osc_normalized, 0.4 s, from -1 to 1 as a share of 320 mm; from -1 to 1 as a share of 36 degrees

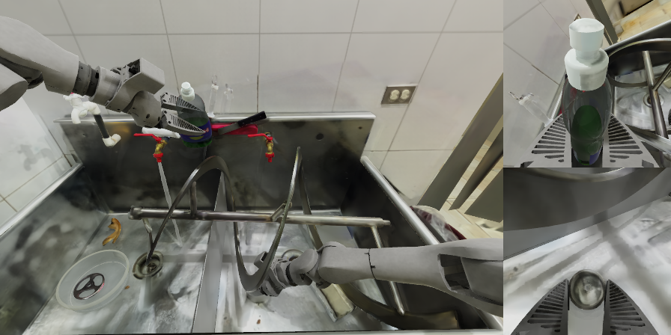R 429 23 16, 26 49 -83, 88 -48 0, 64. L 591 179 612, 56 -61 -56, -80 -20 -57, 58. Base. Camera 52 28 838, 81 0 -58, -1 -100 -1

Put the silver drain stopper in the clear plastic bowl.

[-0.015, -0.015, 0.034, 0.002, 0.000, 0.007, 0.61, 0.000, 0.000, 0.000, 0.000, 0.000, 0.000, 0.71, 0.000, 0.000, 0.000]
